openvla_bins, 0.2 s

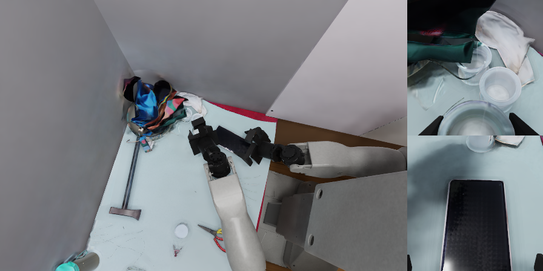R 148 30 916, -67 -20 71, 49 -84 23, 89. L -26 -21 905, -34 -54 77, 91 -40 13, 48. Camera 966, 0 -27 -96

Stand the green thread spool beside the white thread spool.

128 128 128 128 128 128 255 126 147 120 130 125 117 9
